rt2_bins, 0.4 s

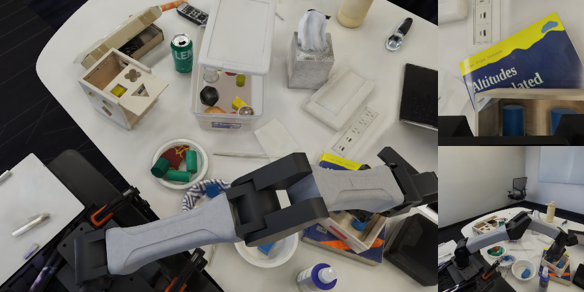R 452 -279 76, 39 21 -90, -3 -97 -24, 34. Camera 77 -204 836, 35 29 -89, 65 -76 1

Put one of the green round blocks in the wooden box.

0 117 162 181 108 116 122 133
